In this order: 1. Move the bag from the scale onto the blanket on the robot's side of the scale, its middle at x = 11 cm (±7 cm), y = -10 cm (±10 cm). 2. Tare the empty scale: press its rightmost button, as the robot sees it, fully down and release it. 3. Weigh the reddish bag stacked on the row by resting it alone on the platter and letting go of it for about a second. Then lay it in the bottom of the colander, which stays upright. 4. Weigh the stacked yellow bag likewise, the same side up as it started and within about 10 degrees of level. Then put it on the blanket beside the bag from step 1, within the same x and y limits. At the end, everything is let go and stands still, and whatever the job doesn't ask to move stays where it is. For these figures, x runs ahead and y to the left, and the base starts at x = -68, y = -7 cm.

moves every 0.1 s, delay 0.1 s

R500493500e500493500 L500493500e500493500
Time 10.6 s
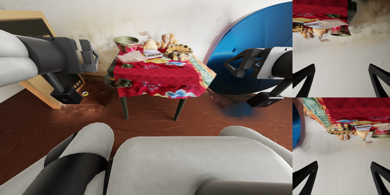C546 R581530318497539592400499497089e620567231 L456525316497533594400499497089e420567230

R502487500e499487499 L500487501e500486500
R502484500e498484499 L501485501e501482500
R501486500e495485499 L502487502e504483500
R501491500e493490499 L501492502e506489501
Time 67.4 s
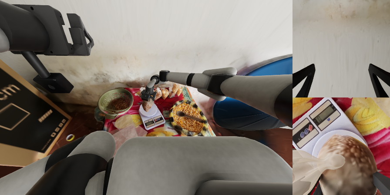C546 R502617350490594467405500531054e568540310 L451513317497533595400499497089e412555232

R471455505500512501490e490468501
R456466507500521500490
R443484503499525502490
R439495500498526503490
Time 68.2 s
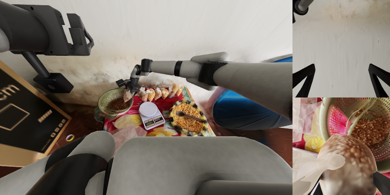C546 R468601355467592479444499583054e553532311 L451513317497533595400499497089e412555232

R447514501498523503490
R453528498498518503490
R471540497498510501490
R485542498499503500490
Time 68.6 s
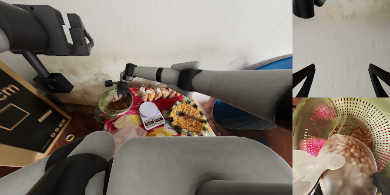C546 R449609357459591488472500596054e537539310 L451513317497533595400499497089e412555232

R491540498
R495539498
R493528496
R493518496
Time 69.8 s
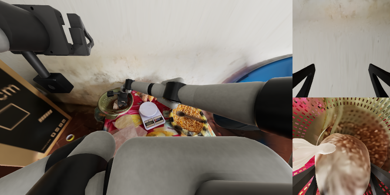C546 R445629357458590489473500596075e527550307 L451513317497533595400499497089e412555232

hold
R502502500
hold
hold
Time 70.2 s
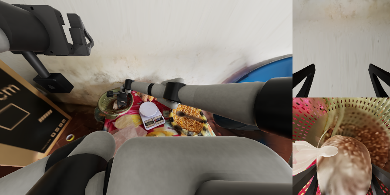C546 R445629356458590488473500596075e528550307 L451513317497533595400499497089e412555232

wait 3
R502494501
R504489501
R511476505
R517465507
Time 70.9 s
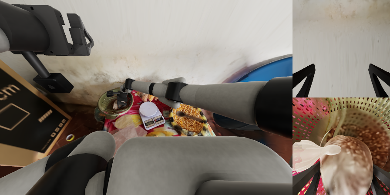C546 R446627356457590488473501596075e531549308 L451513317497533595400499497089e412555232

R524455510
R528452510
R537454513503495496500
R544457515506491494500
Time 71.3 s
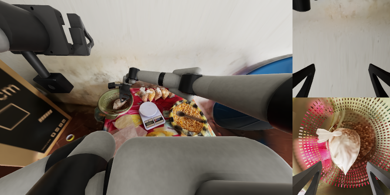C546 R454610358458590488472500596075e543541311 L451513317497533595400499497089e412555232

R554470518511486491500
R559483518513481489500
R562492519514479488500
R562494519515479488500
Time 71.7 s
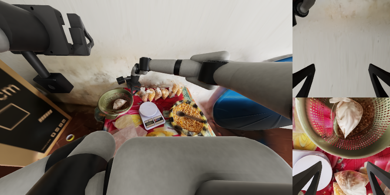C546 R475600364471595494450491586075e557530311 L451513317497533595400499497089e412555232

R560494518515479488500
R559493518515479487500
R560493518515479487500
R559492518515479488500e528487488
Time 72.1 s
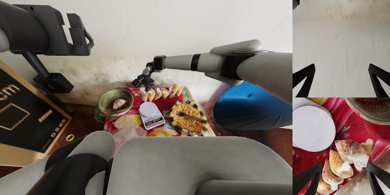C546 R498599371487599507425485564075e569523308 L451513317497533595400499497089e412555232

R558492518515479488500e527489487
R558493518514480488500
R559493518515479488505
R559493517515479489505
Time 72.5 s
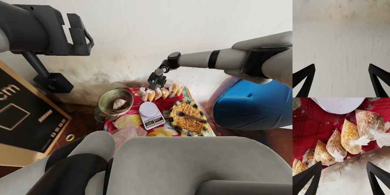C546 R521597378498597526407488534076e579518303 L451513317497533595400499497089e412555232

R561496516514480490500
R562497516514481491500
R560501513513483493500
R558503511512485495500
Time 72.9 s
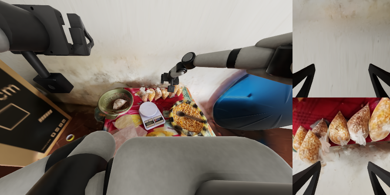C546 R545597385498589545400496504078e587515297 L451513317497533595400499497089e412555232

R548505508509488497500
R542507506507491498500
R531506505505495499500
R521503503503498499500
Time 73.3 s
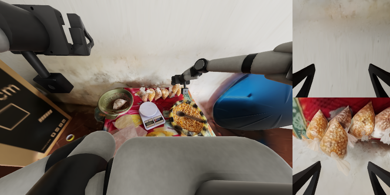C546 R562599388492583555401499487078e594515292 L451513317497533595400499497089e412555232

R510500503
R505499502
R503499502
R503499502
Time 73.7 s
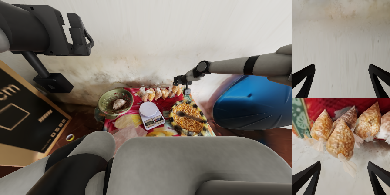C546 R565599388492582557401499486078e595516291 L451513317497533595400499497089e412555232

R503499502
R503499502
R502499501
hold
hold
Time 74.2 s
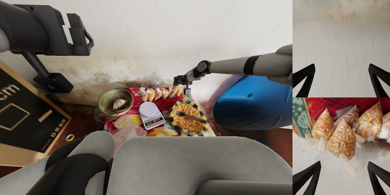C546 R566599389492582557401500486078e595516292 L451513317497533595400499497089e412555232

R501502502
R502504504
R503511508500501500500
R500515511500502501500
R496519514
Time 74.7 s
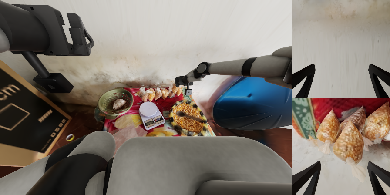C546 R569603391494582557401501488078e594518293 L451513317497533595400499497089e412555232

R496521516
R495523516
R493523515
R494521513
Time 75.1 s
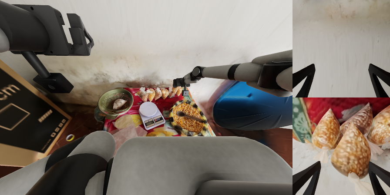C546 R569611397494582557401501489079e590525299 L451513317497533595400499497089e412555232

R496519511
R497512508
R497507505
R497502503500500500460
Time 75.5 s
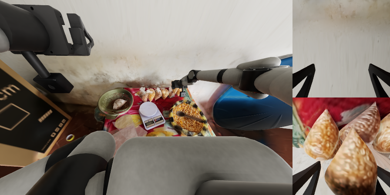C546 R568618401494582557401501489079e585531303 L451513317497533595400499497089e412555232

R497499502500500500460
R500499501500501500460
R500499501500501500460
R500499501500501500460
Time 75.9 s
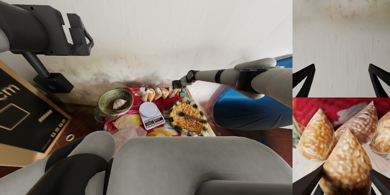C546 R567618402494582557401500488053e584532303 L451513317497533595400499497089e412555232

R501499501500501500460
R501499500
hold
hold
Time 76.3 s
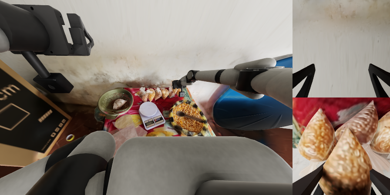C546 R567618402494582557401501489053e584532303 L451513317497533595400499497089e412555232

hold
hold
R499496499
R499493497
R498484492
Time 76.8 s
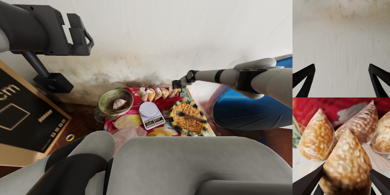C546 R566618402494582557401501489053e584531303 L451513317497533595400499497089e412555232

R497474490
R481474481502503500490
R466480473502507500490
R453492465500508501490
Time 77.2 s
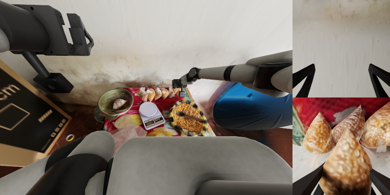C546 R563612394498582557400501494053e589525299 L451513317497533595400499497089e412555232

R448498466501508501490
R448499466501508500490
R448499466501508500490
R447499466501509501490
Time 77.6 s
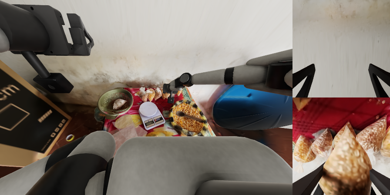C546 R543613379505583556400502507053e591522297 L451513317497533595400499497089e412555232

R443500464501508501490
R442502463501507501490
R443504462500508501490e479519516
R444507462500508501490e475524517
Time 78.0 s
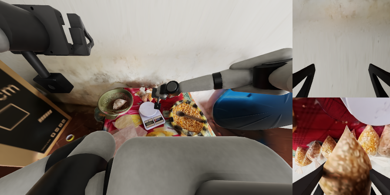C546 R523613365514581556402502522053e585526301 L451513317497533595400499497089e412555232

R444508463500507502490
R462518477500502502490
R480528490
R496527500
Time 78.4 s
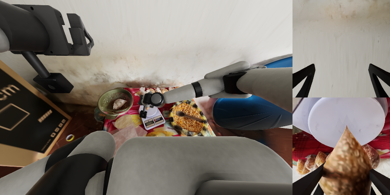C546 R505619352517583554404501529053e575535306 L451513317497533595400499497089e412555232

R500520502
R497509502
R495504502
R496503501501500501538
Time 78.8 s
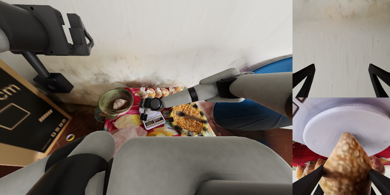C546 R507626353519582554405502530053e573540307 L451513317497533595400499497089e412555232

R497502500501500501538
R498502499501499501532
R499500500501499501513
hold
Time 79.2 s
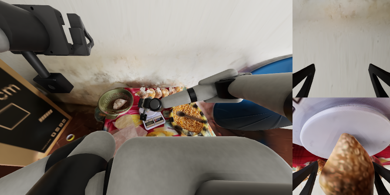C546 R506627353518582554405501531088e573541307 L451513317497533595400499497089e412555232

hold
hold
hold
hold
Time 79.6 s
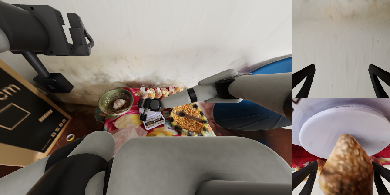C546 R506627353518582555405500530089e573541307 L451513317497533595400499497089e412555232

hold
R499500500497500501500
R499500499494500502500
R499500499485500505500
R502499500479501506500
R503499501474502508500
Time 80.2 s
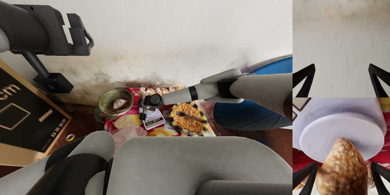C546 R504627352513590542404500528089e575541307 L451513317497533595400499497089e412555232

R505502499471502509500
R504502499473501509500
R503502498476501508500
R502501497483501505500
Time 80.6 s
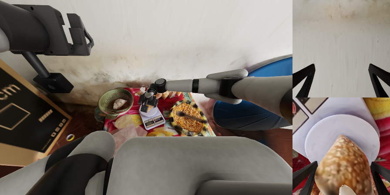C546 R505627352502600506404500529089e577542307 L451513317497533595400499497089e412555232

R499500497489500503500
R496498496494499502460
R497497500498501501460
R499498500499500500460
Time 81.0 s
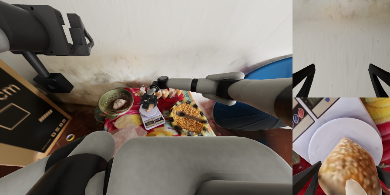C546 R506628351498600493405500530067e576544307 L451513317497533595400499497089e412555232

R500498499499500500460
R500498500499501500460
R500498500499500500460
R500498500499500500460
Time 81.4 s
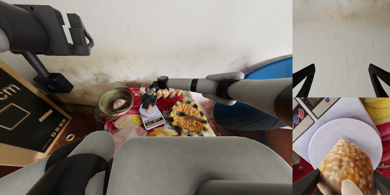C546 R506628351498600493405500530053e576544307 L451513317497533595400499497089e412555232

R499498500
R499499500
hold
R499494500
R499490500
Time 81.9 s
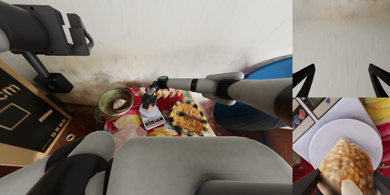C546 R506628351498600492405501530053e576544307 L451513317497533595400499497089e412555232

R502480497
R502468494
R515474476
R526487456
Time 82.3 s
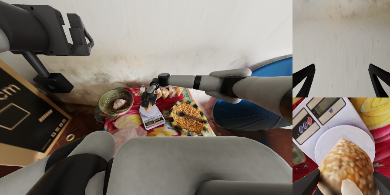C546 R505620347497600491404500529053e580540306 L451513317497533595400499497089e412555232

R533499442500501499490
R534501444
R531498447
R530498449502502501490
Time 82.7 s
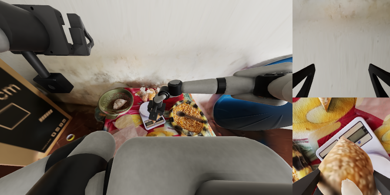C546 R517619323498599490405502530053e594531296 L451513317497533595400499497089e412555232

R531499447
R531500446
R529499447
R528498447502502500490
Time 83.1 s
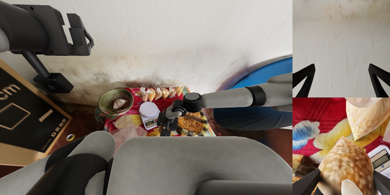C546 R530620300498599490405501531053e605524283 L451513317497533595400499497089e412555232

R524508458502502500490
R518518468
R508527487e498507505
R502531495e494516517
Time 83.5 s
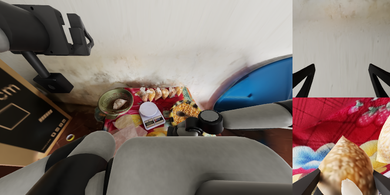C546 R539626284499600491406502533053e610520272 L451513317497533595400499497089e412555232

R498526502
R496518499
R496510499
R498506500
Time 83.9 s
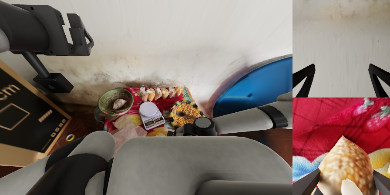C546 R540635283499600490406502534053e608526278 L451513317497533595400499497089e412555232

R499502501501500501524
R499501501501500501524
R499500501501500501521
R499500501501500501505
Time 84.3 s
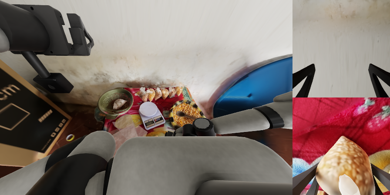C546 R540636283498600491406502534073e608527278 L451513317497533595400499497089e412555232

hold
hold
hold
hold
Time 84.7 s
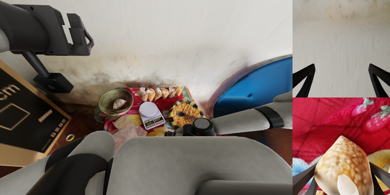C546 R539636283498600491406501533075e608527278 L451513317497533595400499497089e412555232

R500494500
R500488501
R500472502
R501460502
R501447508
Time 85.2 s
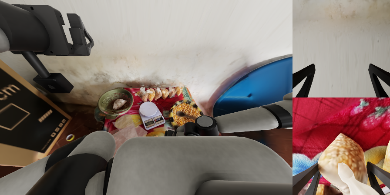C546 R539630284497600491406500533075e609522274 L451513317497533595400499497089e412555232

R501441511
R500444512
R500450512
R500465507e494476482
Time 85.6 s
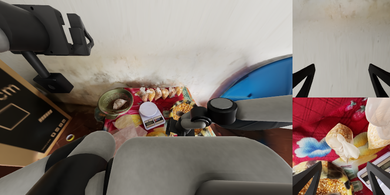C546 R539608288497600492406500533075e610510262 L451513317497533595400499497089e412555232

R499478504e492480489
R500490502
R499496501
R499498499
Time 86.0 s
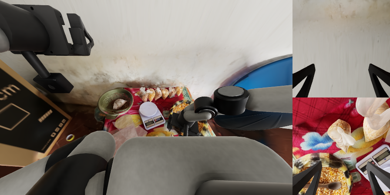C546 R539600290498600492406500534075e609504257 L451513317497533595400499497089e412555232

R499499499
R499499498
R499499499
hold
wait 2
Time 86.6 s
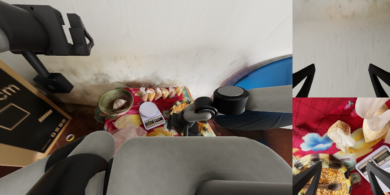C546 R539600289497600492406500534075e609504257 L451513317497533595400499497089e412555232

hold
hold
hold
hold
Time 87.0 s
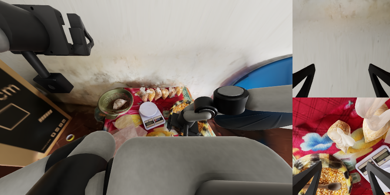C546 R539600290497600492406500534075e609504257 L451513317497533595400499497089e412555232

hold
hold
hold
hold
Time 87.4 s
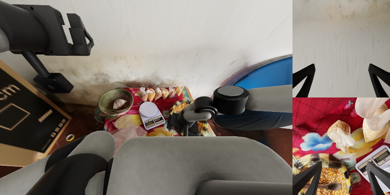C546 R539600290497600492406500534075e609504257 L451513317497533595400499497089e412555232

hold
hold
hold
hold
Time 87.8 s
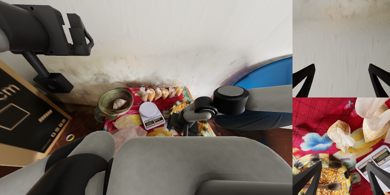C546 R539600290497600492406500534075e609504257 L451513317497533595400499497089e412555232

done
